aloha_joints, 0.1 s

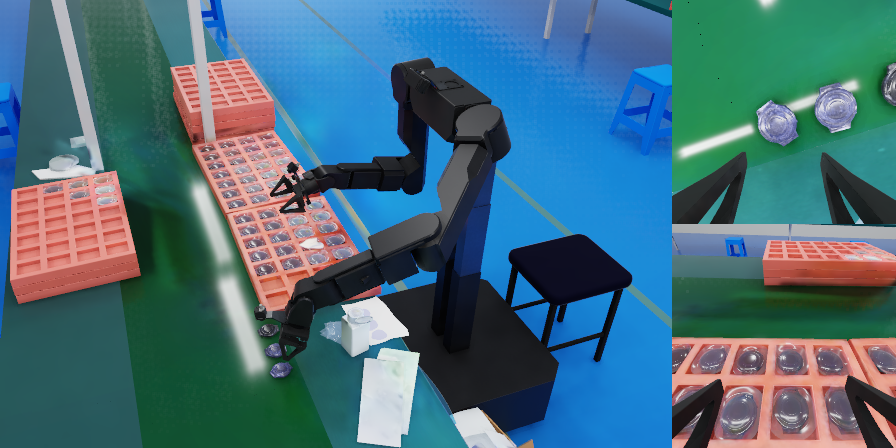R joints 4 6 0 -105 -5 1 31, 446 -223 124, 94 3 -34, 4 -100 2, 99. L joints 66 -39 -89 50 78 -7 -50, 585 358 72, 28 -5 -96, -34 -94 -5, 61. Camera 862 1487 1235, -28 -78 -56, -94 34 0
[1.143, -0.687, -1.554, 0.871, 1.365, -0.121, -0.865, 0.61, 0.067, 0.102, -0.002, -1.838, -0.090, 0.010, 0.542, 0.99]

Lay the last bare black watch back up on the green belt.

[1.149, -0.691, -1.553, 0.866, 1.366, -0.124, -0.865, 0.62, 0.067, 0.102, -0.002, -1.838, -0.090, 0.010, 0.542, 0.99]
